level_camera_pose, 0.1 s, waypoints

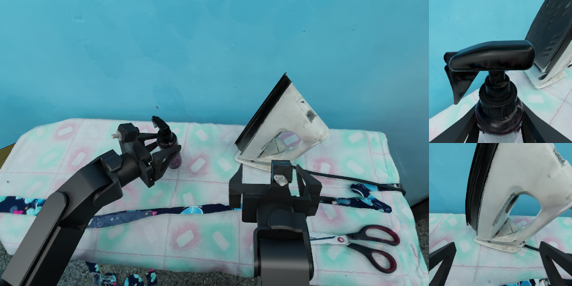R 71 432 204, 5 32 95, 100 0 -6, 99. L -131 467 294, 71 24 66, 68 0 -73, 43. Camera 560, -6 85 53, 100 7 0
R518608301505532595600500494099 L467617324571524566568500427043

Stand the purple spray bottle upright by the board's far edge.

L467614324571522567568501427036
